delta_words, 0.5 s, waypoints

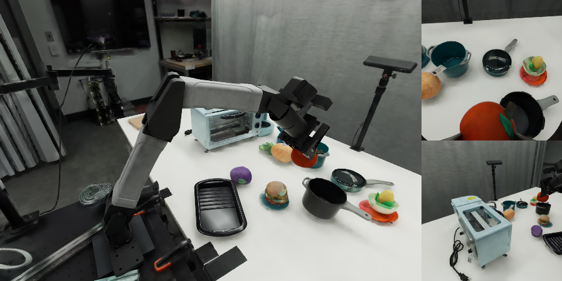R 274 365 559, 69 65 31, 42 0 -91, 62. Camera 564, -1 49 87, 100 3 0

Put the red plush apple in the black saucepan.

R right 33 down 19 near 47 tipnear 1 cw 9 tipleft 3 close 5
